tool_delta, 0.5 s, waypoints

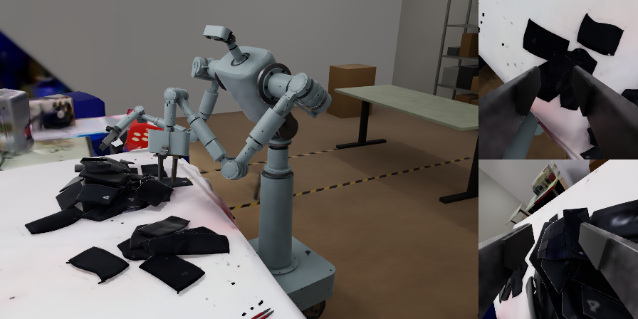R -695 671 2059, -45 41 -79, -49 62 61, 64. L -269 601 1449, -7 97 -23, -96 0 27, 44. Base. Head 0 66. Camera 912, 0 34 94, 100 0 0

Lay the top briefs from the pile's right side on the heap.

R451423541499472451501 L500500500500500500501 B500500499 E500498
